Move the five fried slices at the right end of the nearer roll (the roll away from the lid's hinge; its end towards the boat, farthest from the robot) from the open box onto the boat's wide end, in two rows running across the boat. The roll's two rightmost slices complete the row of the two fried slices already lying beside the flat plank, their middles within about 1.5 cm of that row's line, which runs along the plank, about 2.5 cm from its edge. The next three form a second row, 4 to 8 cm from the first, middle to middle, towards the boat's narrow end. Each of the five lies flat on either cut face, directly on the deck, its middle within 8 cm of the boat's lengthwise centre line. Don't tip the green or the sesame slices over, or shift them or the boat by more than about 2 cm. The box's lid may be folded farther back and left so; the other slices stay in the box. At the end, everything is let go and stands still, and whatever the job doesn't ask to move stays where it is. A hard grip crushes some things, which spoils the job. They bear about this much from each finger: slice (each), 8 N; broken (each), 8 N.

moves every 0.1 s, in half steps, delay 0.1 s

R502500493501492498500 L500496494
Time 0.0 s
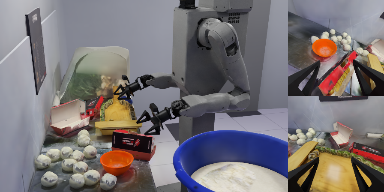C520 R458686748413537467465503594089e609675797 L498688633413538469457472586089e637675708

R509506481502486493500 L498484486499498504500
R517506466507468488500 L498474473498498507500e518508447
R519498451508454485500 L499466461496498507500e523510429
R520494442514442483500 L500454446492498509500e516512422
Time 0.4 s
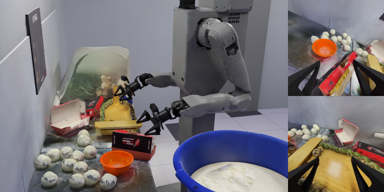C520 R460687744421543456452503588089e605675803 L498687632412537469457470585089e638676705

R520494435518436482500e372498624 L498448438492496509500
R524494428520430484500e342490627 L496442437493496512500
R527496421524422482500e309478630 L494438437494496514500e487512450
R529500416530414483500e276464625 L494440437493498512500e490510445
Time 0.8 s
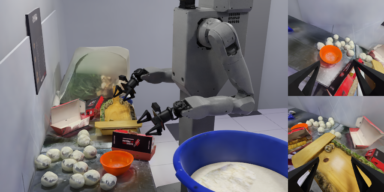C520 R464685734443552437427502568089e588675820 L498681620412532466457472586089e639678694

R532502411535406483500e243450617 L496440430491498511500
R533508409542400485500e215434600 L495442435493496511500
R533508407545394489500e195418576 L494444443495498512500
R534514404550388491500e180406547 L495452454497498511500
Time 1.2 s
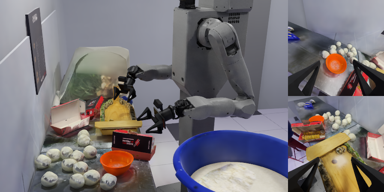C520 R468684721468561427409501541089e565672831 L498670607411525462456473586089e637679684

R535520402557380495500e168396514 L496460457497498509500
R539528399563372500500e160388480 L497468468496498507500
R543534393568362505500e152382445 L496474480497500505500
R544542389574352511500e150376410 L497482490
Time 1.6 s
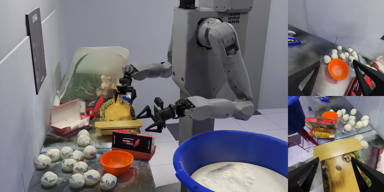C520 R472683709489566426401500514089e545669832 L498665600410520461457473586089e634680681

R545550384579342518500e147372374 L497486497
R547556377583330527500e151368339 L498488499
R549564371588320536500e156362304 L498490499
R550570368591312546500e166358276 L498488499
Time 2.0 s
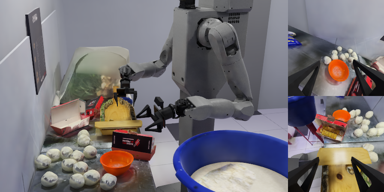C520 R477684699505571429400498490089e529666828 L498664599410520461457473586089e634681680

R549576364593304554500e176352248 L498488499
R544576374592310556500e197352248 L498490499
R537578385589316559500e218354248 L499496498
R529574402584328556500e245362261
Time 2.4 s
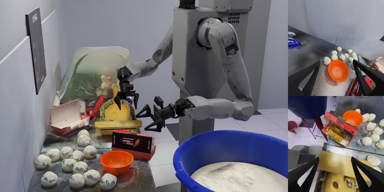C520 R481685689518575437406495467089e514662821 L497664599410519461457472586089e634681680

R520570419581342555500e273372278
R510566436576358552500e301382296
R498560452569374550500e326392316
R490552467561392544500e354402339
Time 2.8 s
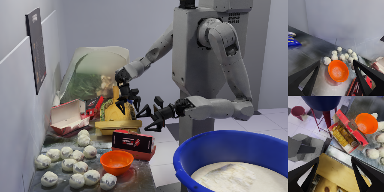C520 R486688681528582451419492441089e501657811 L497664599410519461457472586089e633681680

R481542479554412540500e378412365
R476532488546430534500e403426391
R473520493535448527500e429442417
R475510495522468518500e452458443
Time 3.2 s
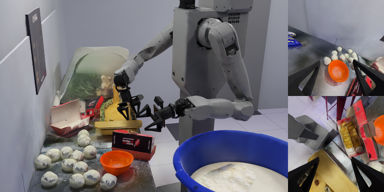C520 R487693679529593476443497418089e489650799 L497664599410519461457472586089e633681680

R483500491509486510500e476478470
R492500494
R501510502
R505514503
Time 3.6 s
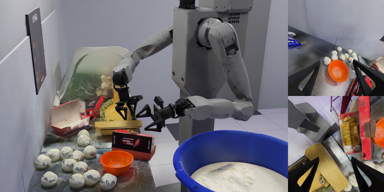C520 R483691677524596484452497412089e483645793 L497664599410519461457472586089e633681680

R505512503
R504510501
R504508501
R502504499
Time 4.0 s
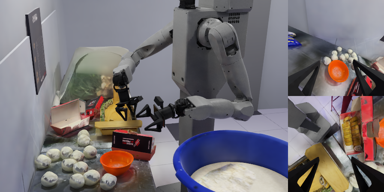C520 R483693677524596485452498412089e483645793 L497664599410519461457472586089e633681680

hold
hold
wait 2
R501508498504494505500
R500514494505488509500
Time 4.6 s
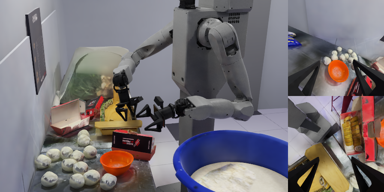C520 R483693677524596486453499412089e483645792 L497664599410519461457472586089e633681680

R502524487507480517500
R499528482509476522500e474472462
R497526476507474525500e470466455
R491522471506474527500
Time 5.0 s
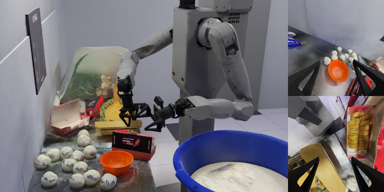C520 R486702677515599496466501406089e482643787 L497664599410519461457472586089e633681680

R484518455505482530500
R489522443504488528500
R495504435504492520500
R493484433502498514500
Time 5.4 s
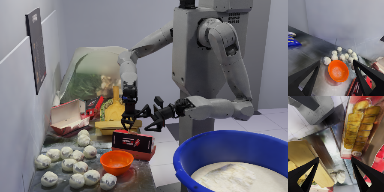C520 R483707669496600501478500402089e479640776 L497664599410519461457472586089e633681680

R483474436501500510500
R475472437499500511500e490472438
R474486441499502511500e495476441
R477494442500502508500
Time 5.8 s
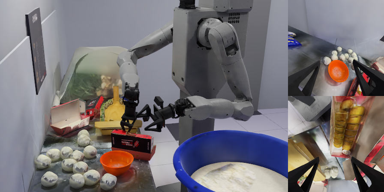C520 R480703657488599503479500402089e479637764 L497664599410519461457472586089e633681680

R484502455500500506500
R493506469
R499518498501500504460
R499524519502502506460
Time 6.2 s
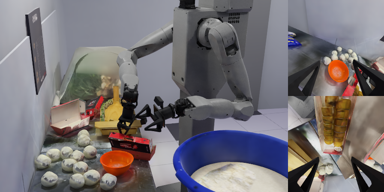C520 R477703649484599502479499402082e479635756 L497664599410519461457472586089e633681680

R504540534502500506464
R508546539502502506485
R509536531
R511528516501500502500e517528514
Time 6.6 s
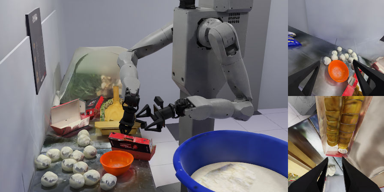C520 R476710655479598504478500402038e480637759 L497664599410519461457472586089e633681680

R510524505e521530506
R513524502501500502500
R513520502
R508514500
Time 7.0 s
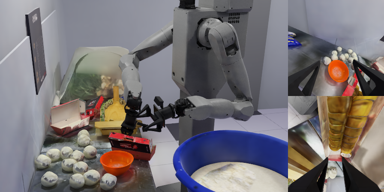C520 R478715656478597504479499402038e482641760 L497664599410519461457472586089e633681680

R503514497
R502516499e516522504
R502512499e518524503
R511516501
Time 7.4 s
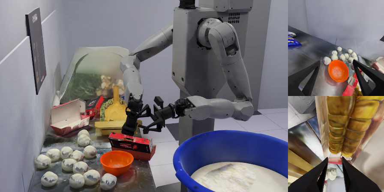C520 R478717656476597504479499402038e484643760 L497664599410519461457472586089e633681680

R506514500
R502508499
hold
hold
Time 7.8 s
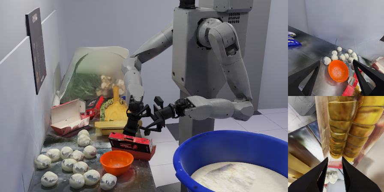C520 R480720657478597505478500402038e486646760 L497664599410519461457472586089e633681680

hold
R498504499
R498510499498502501500
R498516501
R499518502
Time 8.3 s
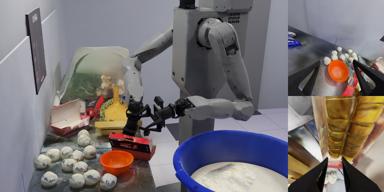C520 R479720656477597504478499402038e486646760 L497664599410519461457472586089e633681680

R499516502
R502516501e516518499
R504516499e518520499
R509520502
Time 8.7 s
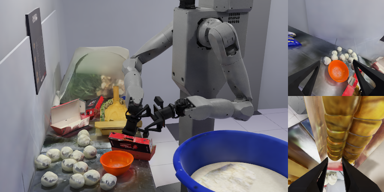C520 R478723656476597504478498402038e487648760 L497664599410519461457472586089e633681680

R507514502
R502510501
R502508501
R502506501
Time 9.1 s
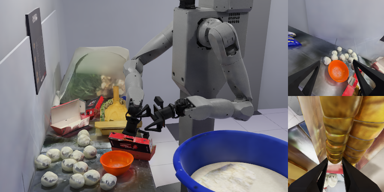C520 R478725656477597504477499403038e489649760 L497664599410519461457472586089e633681680

R502504501
R502504501
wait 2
R502502501502500499495
R501502502502500499495
hold
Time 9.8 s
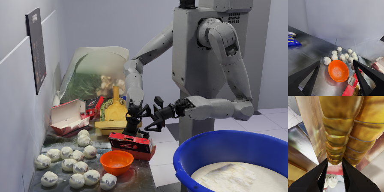C520 R479725656477597504477499403036e489650760 L497664599410519461457472586089e633681680

hold
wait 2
R500500500500500500495
R500500500500500500495
R500500500500500500495
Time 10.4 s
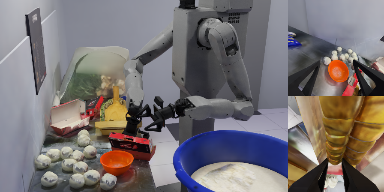C520 R479725656477597504477499403035e489650760 L497664599410519461457472586089e633681680

R500500500500500500509
hold
R491496497
R482494495
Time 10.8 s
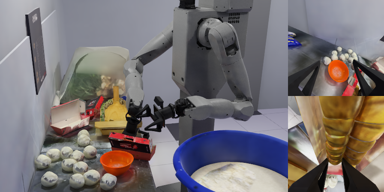C520 R479726656477597504478499403035e489649760 L497664599410519461457472586089e633681680

R476488497
R474484497
R479474500
R482468503
